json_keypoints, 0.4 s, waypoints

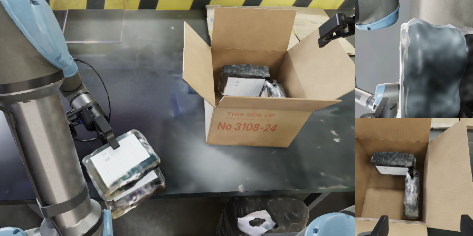R 378 -393 422, 48 -2 -88, -1 -100 2, 87. L 298 157 105, -80 -56 -20, 17 12 -98, 78. Camera -117 18 761, 64 -5 -77, -5 -100 3
{"right": {"points": [319.8, -390.6, 527.1, 378.2, -339.4, 421.1, 377.2, -446.4, 422.9]}, "left": {"points": [394.7, 224.4, 128.9, 306.6, 162.8, 56.4, 290.3, 151.3, 152.7]}}

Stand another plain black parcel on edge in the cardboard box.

{"right": {"points": [319.9, -390.7, 527.1, 378.2, -339.4, 421.2, 377.3, -446.4, 422.9]}, "left": {"points": [394.7, 224.7, 148.1, 302.8, 160.3, 99.0, 294.4, 154.4, 147.4]}}
